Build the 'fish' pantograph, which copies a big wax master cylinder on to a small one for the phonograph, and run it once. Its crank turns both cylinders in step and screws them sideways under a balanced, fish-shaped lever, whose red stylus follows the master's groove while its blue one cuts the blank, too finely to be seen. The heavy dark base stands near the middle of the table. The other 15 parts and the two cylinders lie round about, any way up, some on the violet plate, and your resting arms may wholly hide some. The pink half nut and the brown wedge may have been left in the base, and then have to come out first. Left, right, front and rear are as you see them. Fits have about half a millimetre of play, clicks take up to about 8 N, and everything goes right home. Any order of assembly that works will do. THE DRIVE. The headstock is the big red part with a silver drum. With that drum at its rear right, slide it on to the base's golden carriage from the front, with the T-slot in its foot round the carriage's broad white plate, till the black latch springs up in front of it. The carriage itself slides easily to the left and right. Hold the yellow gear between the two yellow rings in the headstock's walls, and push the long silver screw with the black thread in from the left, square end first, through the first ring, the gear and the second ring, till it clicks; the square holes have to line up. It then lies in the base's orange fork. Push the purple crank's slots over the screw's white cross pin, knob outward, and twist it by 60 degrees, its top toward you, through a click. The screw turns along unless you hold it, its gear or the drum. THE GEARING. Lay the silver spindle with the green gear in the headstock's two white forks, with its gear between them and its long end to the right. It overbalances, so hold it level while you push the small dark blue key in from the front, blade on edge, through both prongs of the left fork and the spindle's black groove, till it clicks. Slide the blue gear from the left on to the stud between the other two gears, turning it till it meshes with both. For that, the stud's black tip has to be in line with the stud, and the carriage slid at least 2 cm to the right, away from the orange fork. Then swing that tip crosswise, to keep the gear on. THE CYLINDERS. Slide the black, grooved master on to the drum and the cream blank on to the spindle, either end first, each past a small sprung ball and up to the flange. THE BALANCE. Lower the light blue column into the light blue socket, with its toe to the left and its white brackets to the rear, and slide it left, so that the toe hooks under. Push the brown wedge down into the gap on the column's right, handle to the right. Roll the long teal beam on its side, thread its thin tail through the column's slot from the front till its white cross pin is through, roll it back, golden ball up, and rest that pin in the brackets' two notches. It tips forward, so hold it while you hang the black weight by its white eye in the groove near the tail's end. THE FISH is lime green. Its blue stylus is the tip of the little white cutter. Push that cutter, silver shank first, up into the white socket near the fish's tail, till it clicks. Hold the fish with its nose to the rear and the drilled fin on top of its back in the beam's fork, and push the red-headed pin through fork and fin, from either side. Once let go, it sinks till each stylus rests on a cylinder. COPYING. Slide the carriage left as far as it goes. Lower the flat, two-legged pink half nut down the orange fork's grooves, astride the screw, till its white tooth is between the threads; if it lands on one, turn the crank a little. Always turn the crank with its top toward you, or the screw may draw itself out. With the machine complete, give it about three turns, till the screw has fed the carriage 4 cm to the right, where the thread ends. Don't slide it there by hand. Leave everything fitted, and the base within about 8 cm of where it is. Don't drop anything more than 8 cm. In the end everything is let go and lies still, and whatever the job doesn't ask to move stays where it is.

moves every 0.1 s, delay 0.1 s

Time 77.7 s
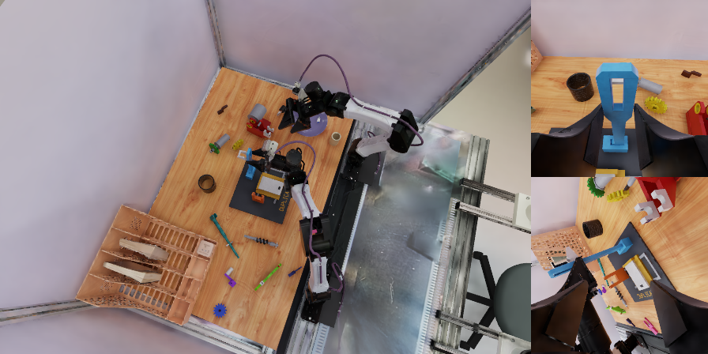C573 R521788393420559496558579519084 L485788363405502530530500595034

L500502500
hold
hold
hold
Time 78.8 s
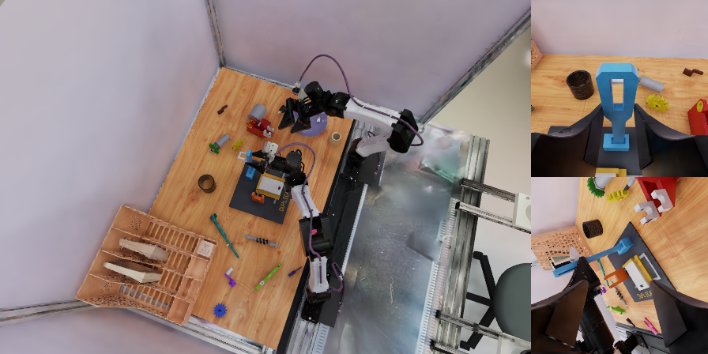C573 R521788393420559496558579519084 L485791362405502530530500595034

L500508503
L500508503500500500490
L500507503500499500490
L500504502
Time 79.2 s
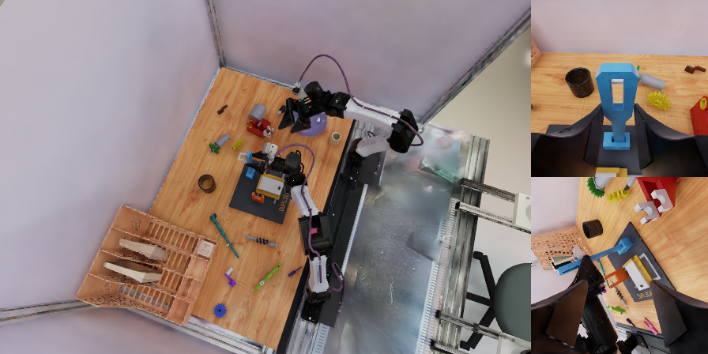C573 R521788393420559496558579519084 L485794363405502530530501595034

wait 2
L500499502
L500499502
L500499502
L499499502
L499499502
L499499502
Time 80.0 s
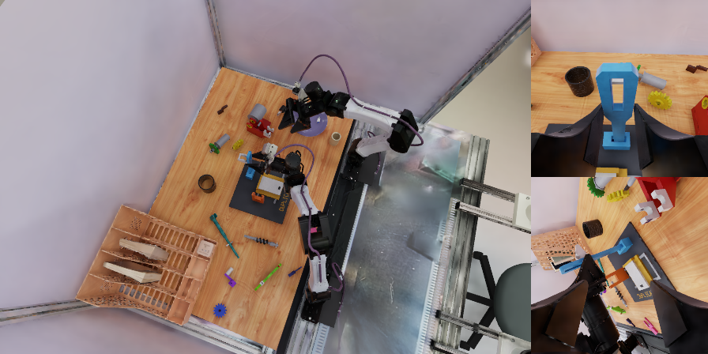C573 R521788393420559496558579519084 L485794363405502530530501595034

L500499502
hold
hold
hold
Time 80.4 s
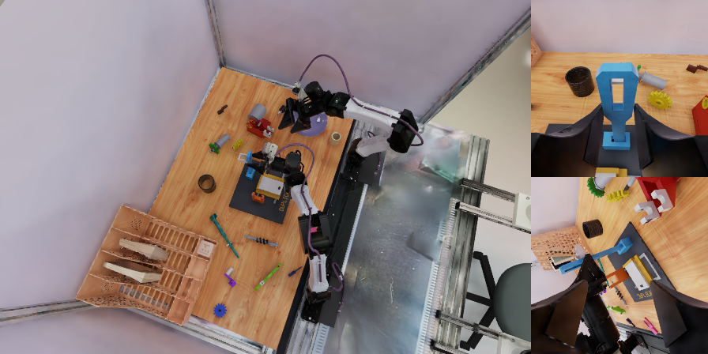C573 R521788393420559496558579519084 L485794363404502529529502596034

L500499500501500500514
L500499500501500500506
L500499500501500500505
hold
L500496499
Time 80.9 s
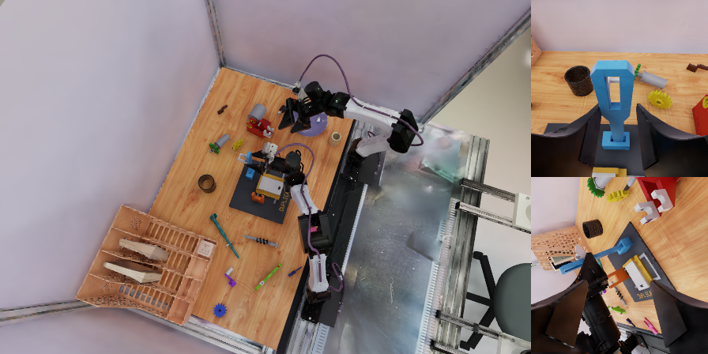C573 R521788393420559496558579519084 L485795363404502529529502596040

L500496499
L500496499
L500510499
L500524499502501501500
L500538499
L500553497500502501500
L500560496498502501500
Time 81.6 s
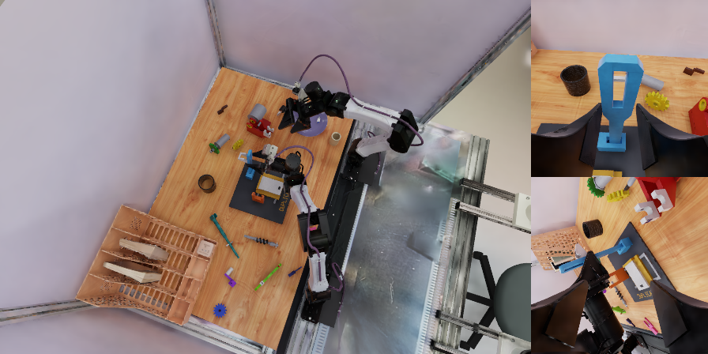C573 R521788393420559496558579519084 L485798364404500529529498596040

L500556495498502502500
L500545497499502502500
L500537497499503502500
L500529496499503502500
